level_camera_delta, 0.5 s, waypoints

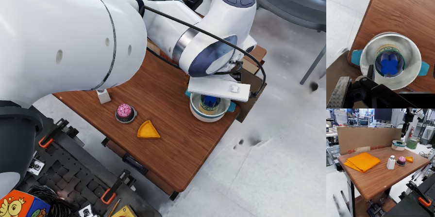R 132 671 383, 0 100 0, -98 1 19, 88. Camera 792, 0 90 44, 100 0 0

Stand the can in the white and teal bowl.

R498500501500500501499
